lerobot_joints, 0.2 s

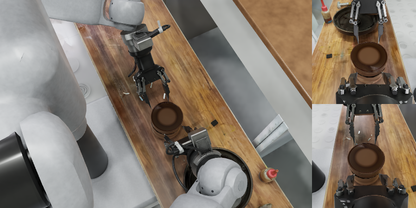R joints -69 46 6 101 -7 -8 -61, 278 -103 91, 0 66 -75, 100 -1 -1, 58. L joints 65 -59 1 -105 18 20 61, 278 1 94, 1 -66 -75, -100 -1 0, 58. Camera 106 -327 995, 17 34 -93, 90 -44 0
{"right_j1.pos": -68.7, "right_j2.pos": 46.2, "right_j3.pos": 6.3, "right_j4.pos": 100.9, "right_j5.pos": -6.9, "right_j6.pos": -8.0, "right_j7.pos": -60.8, "right_grip.pos": 66, "left_j1.pos": 64.6, "left_j2.pos": -59.4, "left_j3.pos": 0.9, "left_j4.pos": -104.6, "left_j5.pos": 17.6, "left_j6.pos": 20.0, "left_j7.pos": 61.4, "left_grip.pos": 66}

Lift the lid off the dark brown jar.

{"right_j1.pos": -68.9, "right_j2.pos": 46.0, "right_j3.pos": 6.6, "right_j4.pos": 101.7, "right_j5.pos": -6.5, "right_j6.pos": -8.0, "right_j7.pos": -61.1, "right_grip.pos": 65, "left_j1.pos": 64.7, "left_j2.pos": -59.2, "left_j3.pos": 0.7, "left_j4.pos": -105.3, "left_j5.pos": 17.2, "left_j6.pos": 20.1, "left_j7.pos": 61.7, "left_grip.pos": 65}
